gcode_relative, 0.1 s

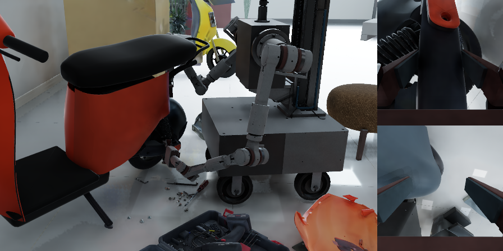R 390 -398 382, -1 -1 -100, -1 -100 1, 78. L 446 -95 187, 19 -97 -13, 18 16 -97, 61. Camera 524 1833 1016, -10 -93 -34, -99 11 0

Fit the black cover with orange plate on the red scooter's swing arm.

T2 G91 G1 X0.3 Y0.2 Z-0.4 A0.0 B0.0 C0.0 S20.7
